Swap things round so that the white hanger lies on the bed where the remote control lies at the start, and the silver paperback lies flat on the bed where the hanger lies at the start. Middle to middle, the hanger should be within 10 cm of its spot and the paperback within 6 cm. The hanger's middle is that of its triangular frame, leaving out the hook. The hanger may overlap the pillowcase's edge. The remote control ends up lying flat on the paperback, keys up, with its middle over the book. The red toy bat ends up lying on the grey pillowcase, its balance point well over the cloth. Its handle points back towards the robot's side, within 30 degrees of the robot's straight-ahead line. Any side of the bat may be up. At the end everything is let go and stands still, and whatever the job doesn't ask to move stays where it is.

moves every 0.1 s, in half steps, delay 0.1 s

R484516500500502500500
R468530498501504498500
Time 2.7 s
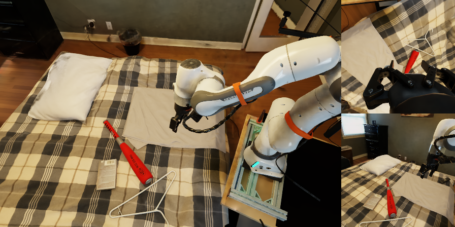C555 R508708378493599488447486416086e622601363

R448550497501508498500
R430564494503510495500
R420572494503512495500
R435554498503510495500
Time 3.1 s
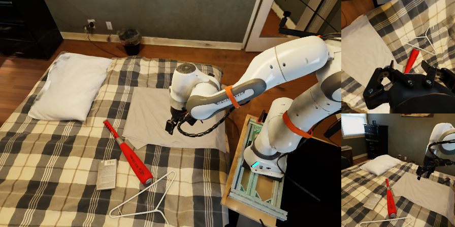C555 R501715377493599489444487418086e613601365

R434556501503510495500
R433556503505512495500
R424560503505512497500
R438550502505510497500
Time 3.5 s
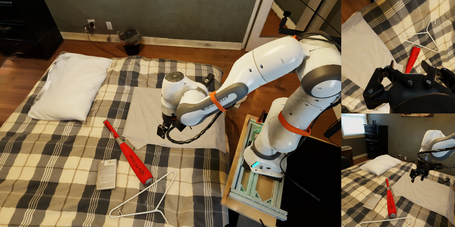C555 R493724377494599490440489421086e601602369

R434554501503510495500
R432558499505512495500
R423564499505512497500
R435552498503510497500
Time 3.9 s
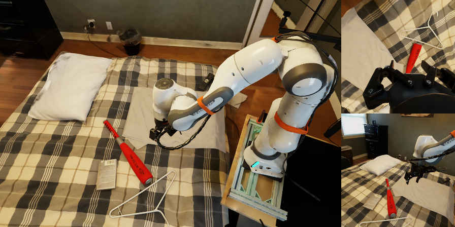C555 R484731377495600492437491423086e589605372

R433558497503510497500
R429560496503512497500
R422566496505512497500
R437554496503510497500
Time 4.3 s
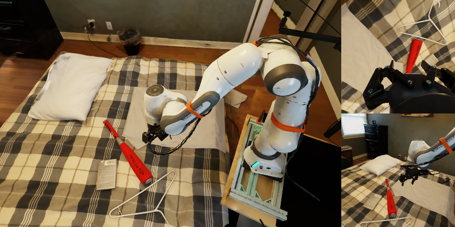C555 R476739376496600493433492426086e578610375

R434558499503510497500
R430562502505512497500
R422566504507512496500
R436556502505510497500
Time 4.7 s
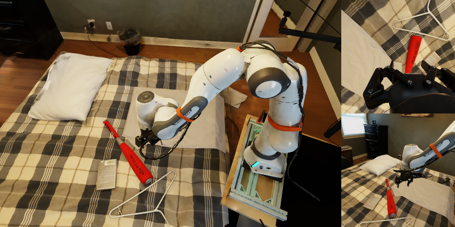C555 R467747375497600494430494429086e568616377

R432560501505510497500
R431564504505512497500
R423568506507512496500
R439558504507510496500
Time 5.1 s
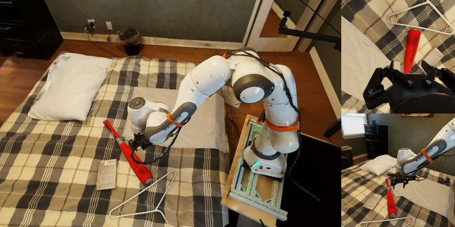C555 R460754374497600495427495431086e560623377

R439560504507510496500
R443556505507510494500
R446552506507510494500
R452546506507508494500
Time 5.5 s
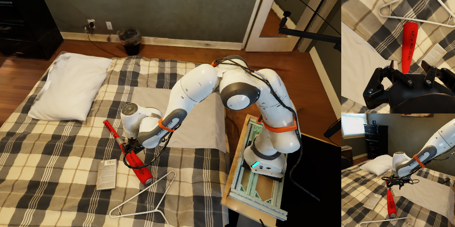C555 R450763374497600496424495435086e551632377

R460542506507508494500
R475528507507506494500
R481524507507506494500
R486520508507504494500
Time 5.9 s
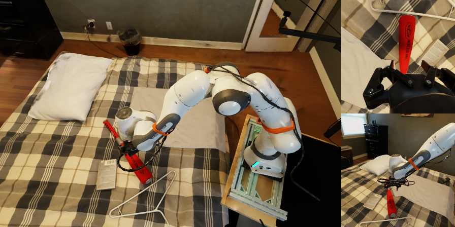C555 R445767373497600497423496436086e547638376

R486518508506504492500
R487518507506504492500
R487520507507504494500
R487520507507504494500
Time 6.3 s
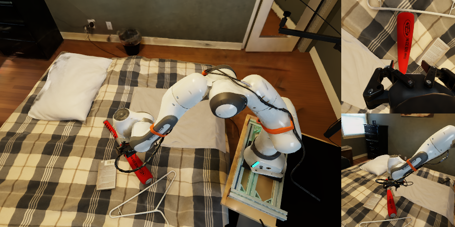C555 R443769373498600497422496437086e545641376

R492520508507504494500
R496516507505504495500
R500510508505504495500
R504506509505504495500
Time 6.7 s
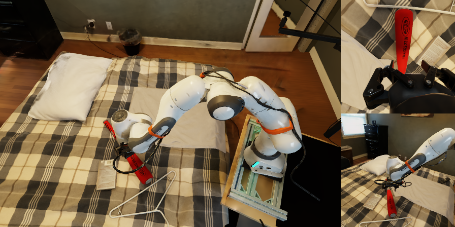C555 R440771373498600498422497438086e544644375

R506504509505502495500
R506504509505502495500
R505504505505502495500
R503504503
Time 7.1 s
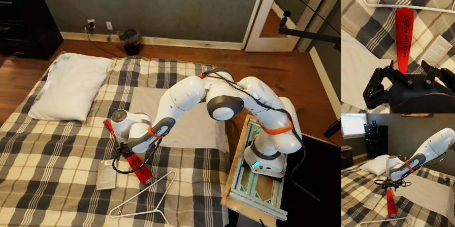C555 R441771374499600499421498438086e543644375

hold
hold
hold
hold
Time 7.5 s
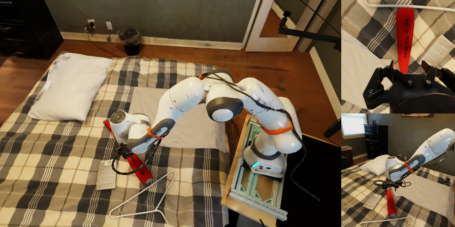C555 R441772374500600500421500439086e543645374

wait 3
R495518505
R490536511
R484562519
R479584522
R473592524499496502500
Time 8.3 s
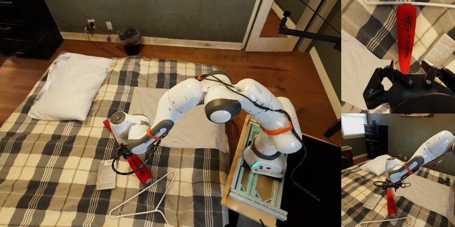C555 R441777376502600501420502440086e541649375

R472594520499496504500
R473588513497494505500
R475576509497494505500
R477562506498494507500
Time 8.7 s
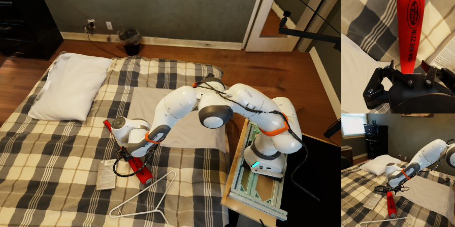C555 R440791378503600501420503440086e537659375

R479548506498494507500
R481532505498496507500
R483524505498496507500
R484522502498496507500
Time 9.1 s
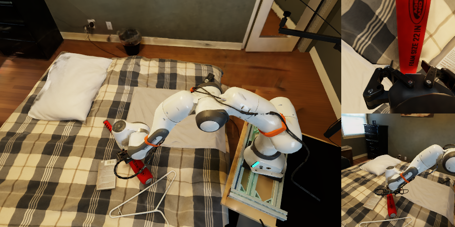C555 R439797379503600501420503440086e536665376

R486522502498496507500
R488524501497494505500
R488524503497494505500
R488526503497494505500
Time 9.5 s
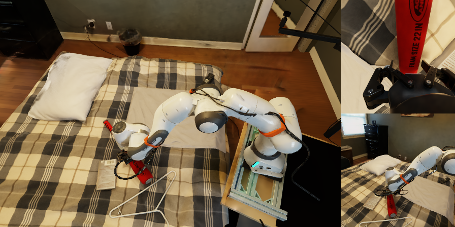C555 R439799379503600501420503440086e535667376

R488520503498496507500
R488514501498496507500
R488508501498496507500
R490504503497496505500
